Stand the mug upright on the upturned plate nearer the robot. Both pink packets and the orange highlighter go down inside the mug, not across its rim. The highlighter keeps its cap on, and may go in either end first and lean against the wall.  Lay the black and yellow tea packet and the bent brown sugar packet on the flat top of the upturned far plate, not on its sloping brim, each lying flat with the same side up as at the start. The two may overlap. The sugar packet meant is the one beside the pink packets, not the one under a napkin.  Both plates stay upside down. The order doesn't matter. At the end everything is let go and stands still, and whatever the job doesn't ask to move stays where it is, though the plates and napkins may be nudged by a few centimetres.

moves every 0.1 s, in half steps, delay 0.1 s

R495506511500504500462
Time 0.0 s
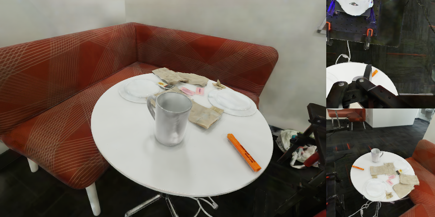C537 R595461312515593467460475412089e690409285

R491512520501508498462
R474530550501520496464
R463548577502532494474
R448568611503546490484
R442584630505554486493
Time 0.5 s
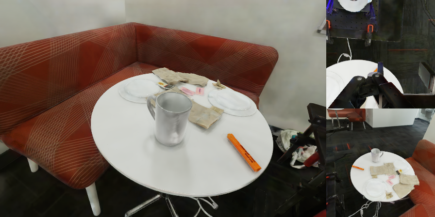C537 R591465318512593466452475416054e686407286

R438592642504558483500
R436592646504560483500
R433588649504560483500
R431584649504560483500
R429582648504560483500
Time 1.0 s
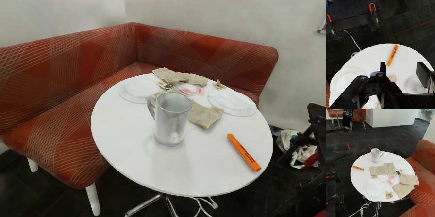C537 R579482343506593464424481438050e669403295

R427582647504560483500
R424582645503562485500
R421582645500562486500
R420588640499560487500
R422594638498558489500
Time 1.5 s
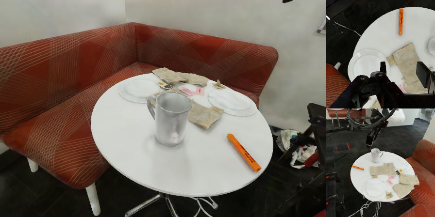C537 R567498370501594467405491470050e648404309

R427610627500554490500
R431622618499550492500
R440638602497542493500
R446646589496534495500
R452654581496530495500
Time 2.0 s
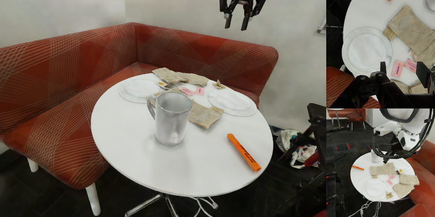C537 R556521391497595468400496499050e629413326

R456658576496528495500
R455660574496526495500
R456660572495524497500
R459646569497522498500
R460634563497522498500
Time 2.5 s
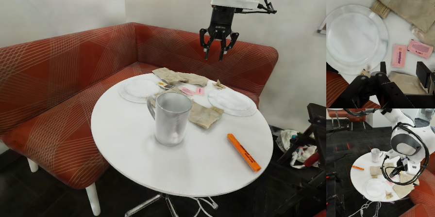C537 R551551404496594467401500513050e615429339

R465598549497518500500
R469568537497514500500
R475534524498510503500
R480510515498508503500
R485498507498508503500
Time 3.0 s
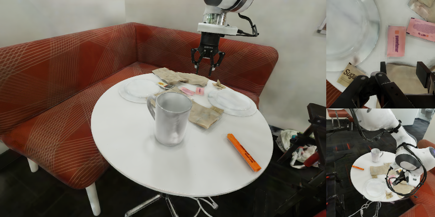C537 R547568411495594467402502520050e608443347

R489494502498506503500
R491494499498506503500
R494496498496506502500
R497498498496504502500
hold
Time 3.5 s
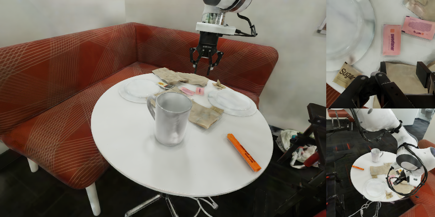C537 R546568412494594467402501522050e608443348

hold
hold
hold
hold
hold
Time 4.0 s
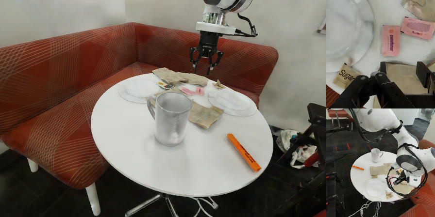C537 R546568412493594466403501523050e609443348

hold
hold
hold
R501508491494502501500
R501514481486502502500
R503532461470502508500
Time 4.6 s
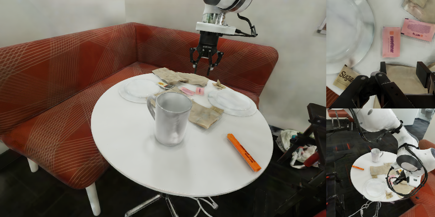C537 R546568410493593465403501523050e609444349

R505548445456502513500
R505558455462502512500
R502564472472500512500
R498552489484498508500
R493536495494496505500
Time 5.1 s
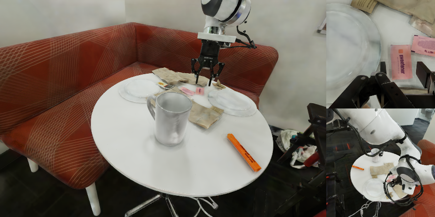C537 R547577402487583446404503526050e610452355

R493522500499496504500
R493512500499496504500
R496508502
R499508502
R500506503
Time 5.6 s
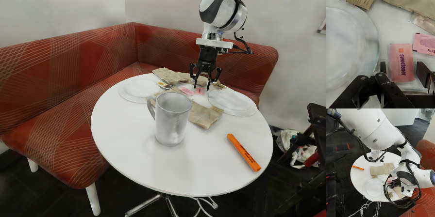C537 R546581401487582444404502526050e610456357

R502506501
R502506501502496504488
R502506501502496504488
R503506500500496503490
R506508499
